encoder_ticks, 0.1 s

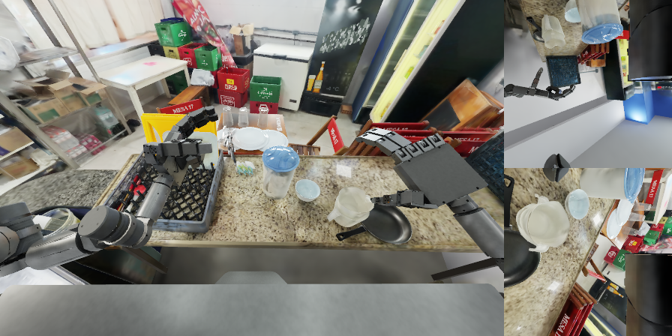R joints 83 -46 86 107 -165 -18 9, 380 -417 370, 48 -5 -88, -81 35 -46, 162, tips -100 4 163, -213 -171 119, -193 -198 119, -51 -80 42, -35 -101 42. L joints -131 -67 -21 116 46 -67 14, 430 117 469, -9 -99 11, 86 -13 -49, 168, tips -105 4 160, -204 186 113, -182 211 113, -47 84 40, -28 104 40. Torso joints 106. Base. Camera 35 1 789, 68 -1 -73, 0 -100 1
2994,1523,3027,3267,165,1842,2145,162,-100,4,163,-213,-171,119,-193,-198,119,-51,-80,42,-35,-101,42,557,1287,1809,3364,2576,1284,2204,168,-105,4,160,-204,186,113,-182,211,113,-47,84,40,-28,104,40,106,0,0,2048

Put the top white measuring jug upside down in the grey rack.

2994,1522,3027,3266,165,1842,2145,162,-101,4,163,-213,-171,120,-193,-198,119,-52,-80,41,-35,-101,41,557,1287,1809,3364,2576,1284,2204,168,-105,4,160,-203,186,113,-181,211,114,-47,84,40,-29,104,40,106,10,-1,2048
